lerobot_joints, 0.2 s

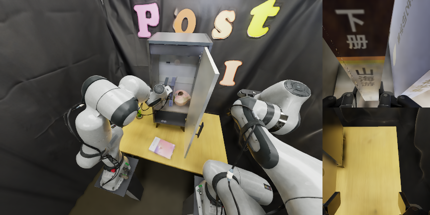R joints -7 -63 -6 -159 0 123 -10, 348 -390 572, 47 0 -88, -1 -100 -1, 89. L joints 74 -19 -95 -139 14 177 -44, 598 123 414, 66 5 -75, 5 -100 -1, 31. Camera -192 -57 1061, 70 19 -69, 25 -97 0
{"right_j1.pos": -6.5, "right_j2.pos": -63.1, "right_j3.pos": -5.9, "right_j4.pos": -158.9, "right_j5.pos": 0.2, "right_j6.pos": 123.1, "right_j7.pos": -9.8, "right_grip.pos": 100, "left_j1.pos": 74.3, "left_j2.pos": -19.5, "left_j3.pos": -94.6, "left_j4.pos": -139.2, "left_j5.pos": 13.6, "left_j6.pos": 177.3, "left_j7.pos": -43.8, "left_grip.pos": 35}

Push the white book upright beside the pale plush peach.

{"right_j1.pos": -6.5, "right_j2.pos": -63.1, "right_j3.pos": -5.9, "right_j4.pos": -158.9, "right_j5.pos": 0.2, "right_j6.pos": 123.1, "right_j7.pos": -9.8, "right_grip.pos": 100, "left_j1.pos": 74.2, "left_j2.pos": -20.4, "left_j3.pos": -94.2, "left_j4.pos": -139.3, "left_j5.pos": 13.5, "left_j6.pos": 177.3, "left_j7.pos": -44.1, "left_grip.pos": 67}
